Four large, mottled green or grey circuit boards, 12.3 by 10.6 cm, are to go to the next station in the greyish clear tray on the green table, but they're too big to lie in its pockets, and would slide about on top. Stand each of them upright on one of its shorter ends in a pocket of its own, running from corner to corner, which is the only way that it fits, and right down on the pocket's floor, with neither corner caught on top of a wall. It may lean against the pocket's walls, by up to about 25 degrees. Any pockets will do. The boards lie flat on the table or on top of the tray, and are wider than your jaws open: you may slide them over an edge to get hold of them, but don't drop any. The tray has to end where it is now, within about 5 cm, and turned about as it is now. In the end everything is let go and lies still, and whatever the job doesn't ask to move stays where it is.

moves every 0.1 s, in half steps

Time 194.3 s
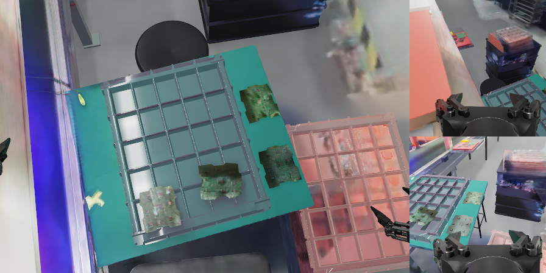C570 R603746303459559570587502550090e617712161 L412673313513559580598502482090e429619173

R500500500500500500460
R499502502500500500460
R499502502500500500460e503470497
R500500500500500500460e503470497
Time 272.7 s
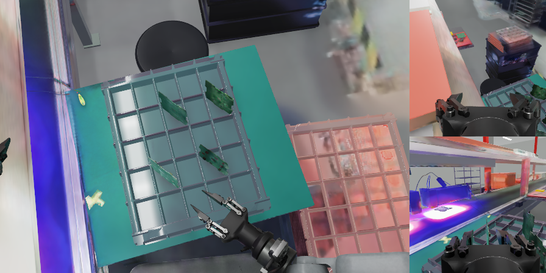C570 R497763306422519560561500579044e636706257 L412673313513559580598502482090e429619173

done
